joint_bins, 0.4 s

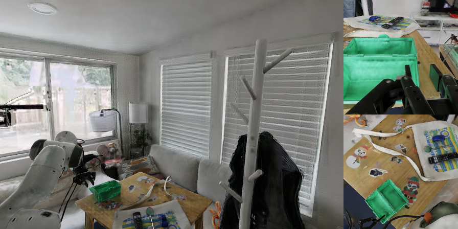R joints 47 49 23 -73 -45 45 -23, 353 337 62, 1 -97 -23, -100 -1 1, 32. Camera -36 -735 621, 70 71 -13, 71 -70 2

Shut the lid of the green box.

126 129 128 124 129 132 131 94
